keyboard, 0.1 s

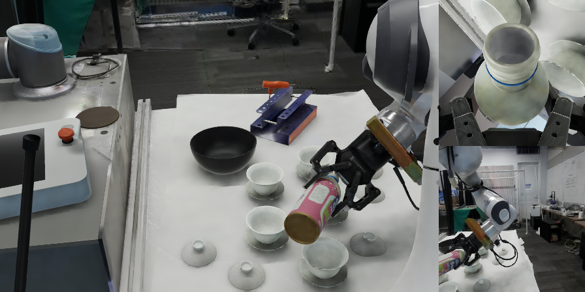R 171 606 718, -75 49 -44, 66 63 -42, 66. Camera 732, -2 55 83, 100 4 0

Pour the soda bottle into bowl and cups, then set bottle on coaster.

> r1 x40
